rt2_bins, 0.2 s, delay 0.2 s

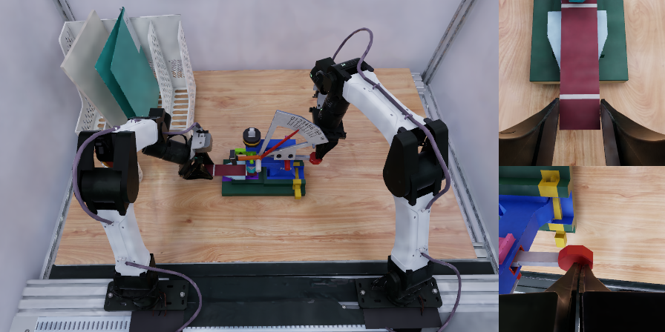R 334 -133 132, -1 14 -99, -3 -99 -14, 0. L 331 162 59, -2 -87 -50, -100 2 -1, 35. Camera -200 51 920, 53 0 -85, -1 -100 -1

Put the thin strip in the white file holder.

0 128 128 128 128 128 128 255 127 139 130 128 129 125 255
